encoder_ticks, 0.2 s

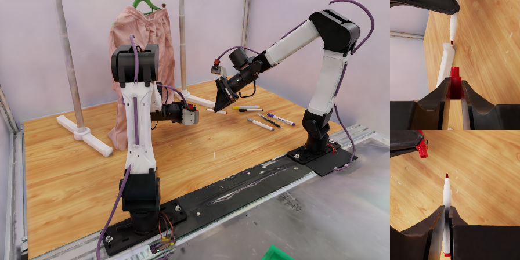R joints 17 88 46 -4 -30 7, 318 -115 80, 42 66 -62, 49 -74 -46, 8. L joints -28 117 53 36 61 96, 353 -29 74, -3 -97 -23, -33 22 -92, 13. Camera -422 409 532, 74 -43 -52, -50 -86 0
2238,3044,2572,2001,1704,2130,8,1731,3376,2648,2458,2738,3136,13

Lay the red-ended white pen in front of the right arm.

2221,3016,2567,1961,1633,2106,0,1714,3391,2671,2466,2779,3190,0
